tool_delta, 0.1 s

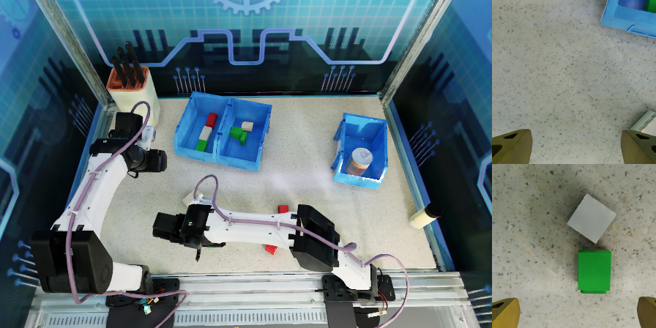R -116 832 260, -5 95 30, 100 5 0, 74. L -280 749 449, -1 91 42, 100 0 1, 54. Camera 918, 0 86 51, 100 -1 0

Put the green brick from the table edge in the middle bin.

R484514509494495497499 L500500500500500500501
